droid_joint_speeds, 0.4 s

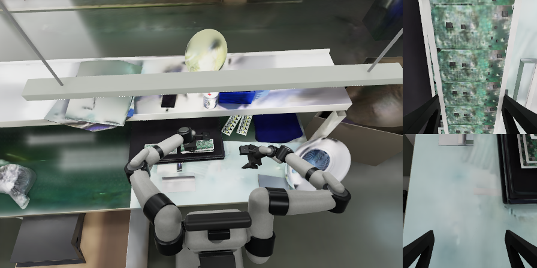R joints -41 81 -56 -114 25 0 -54, 369 -194 180, 0 62 -78, 100 -1 0, 74. L joints -62 27 -70 -84 4 44 -60, 493 68 141, 0 -11 -99, -100 -1 0, 63. Camera -114 50 1323, 50 -3 -87, -7 -100 0

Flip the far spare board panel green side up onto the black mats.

[-0.09, -0.04, -0.07, -0.11, -0.25, 0.36, 0.02, 0.17, 0.05, -0.37, -0.02, 0.51, -0.25, -0.06, -0.11, 0.35]
